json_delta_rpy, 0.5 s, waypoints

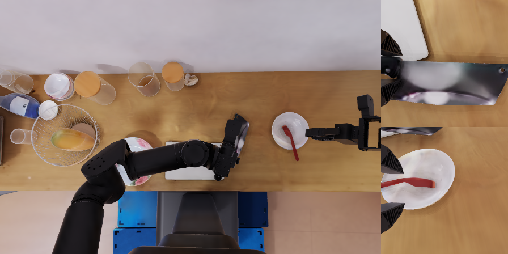R 358 -431 98, 4 54 -84, -17 -83 -54, 42. L 273 -108 57, 1 -14 -99, -29 -95 13, 34. Camera 295 7 917, 11 3 -99, 2 -100 -3

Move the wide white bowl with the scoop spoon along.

{"right": {"position": {"x": 13.7, "y": -27.1, "z": -7.0}, "rotation": {"roll": 1.9, "pitch": -2.1, "yaw": 7.0}, "grip": 0.44}, "left": {"position": {"x": -18.4, "y": -26.8, "z": -5.0}, "rotation": {"roll": 0.3, "pitch": 0.2, "yaw": 8.2}, "grip": 0.00}}
